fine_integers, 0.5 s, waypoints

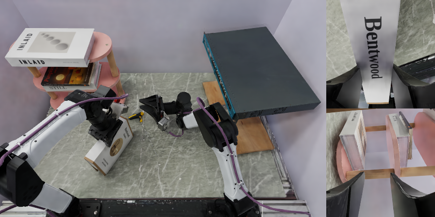R 418 54 138, -15 99 5, 7 -4 100, 39. L 239 188 146, 9 -8 -99, -49 -87 3, 42. Camera -89 -44 844, 57 1 -82, 0 -100 -1
41820,5415,13769,955,-20666,-21585,3913,23856,18841,14647,29853,-7703,1610,4159

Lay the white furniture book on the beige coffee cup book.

41821,5415,13770,935,-20662,-21580,3993,23947,18924,18539,29656,-6092,2532,3070
